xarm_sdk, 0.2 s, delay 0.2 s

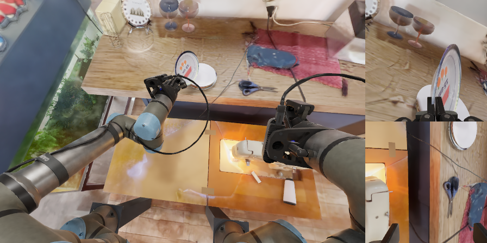R 405 -332 435, 58 -1 -82, 82 0 58, 87. L 644 -14 319, 92 -18 -34, -2 -91 41, 4. Camera 235 -103 843, 36 8 -93, 10 -99 -5
right.set_servo_cartesian([405.3, -331.9, 434.6, 144.7, 0.2, 89.6])
right.set_gripper_position(847)
left.set_servo_cartesian([643.5, -13.6, 318.5, 130.1, -57.6, 43.8])
left.set_gripper_position(43)

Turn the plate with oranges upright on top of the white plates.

right.set_servo_cartesian([405.5, -331.8, 434.8, 144.8, 0.2, 89.6])
right.set_gripper_position(850)
left.set_servo_cartesian([649.1, -47.3, 298.6, 115.5, -26.6, 63.0])
left.set_gripper_position(2)
